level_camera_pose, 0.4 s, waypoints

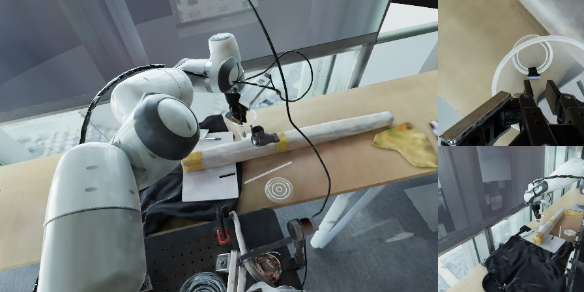R -2 740 670, 12 99 -10, -58 -1 -81, 22. Camera 829, -10 79 60, 99 12 0
R499685418512599490442499419022

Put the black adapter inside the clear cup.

R498684419511599491443500418032
